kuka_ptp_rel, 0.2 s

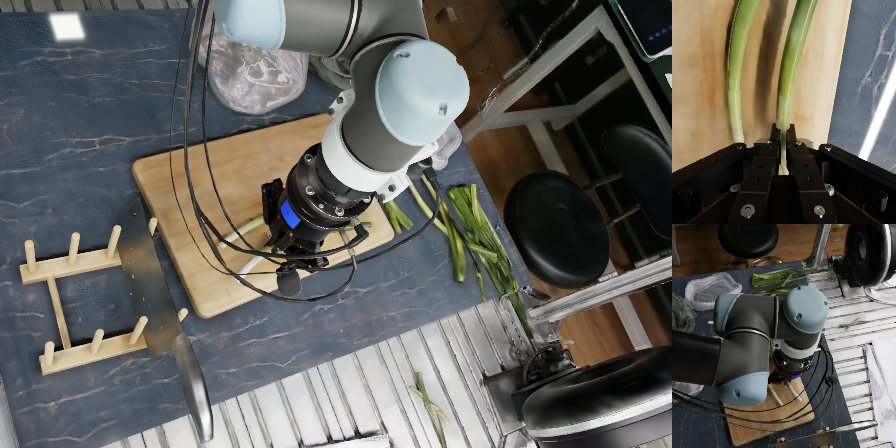R joints -15 -72 92 -108 -90 -113, 600 -55 50, 0 0 -100, 99 16 0, 7. Camera 788 -391 762, -23 51 -83, 39 83 40

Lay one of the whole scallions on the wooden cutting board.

PTP_REL {A1 0.20, A2 0.18, A3 -0.03, A4 -0.02, A5 -0.33, A6 0.13}
GRIP(22.9)
